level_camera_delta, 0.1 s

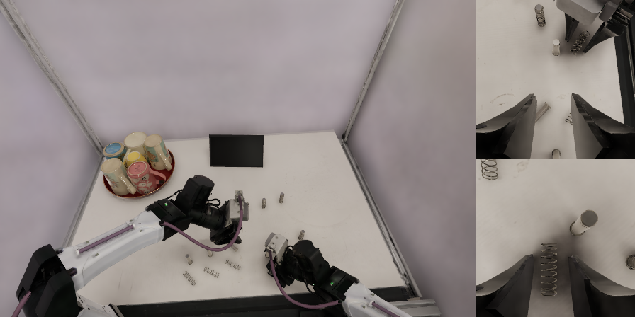R 85 838 273, -66 60 45, 56 0 83, 37. L -19 697 320, 83 56 -3, -2 -2 -100, 36. Camera 859, -2 75 66, 100 3 0

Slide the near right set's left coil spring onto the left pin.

R499504500500500500488 L500500500500500500501
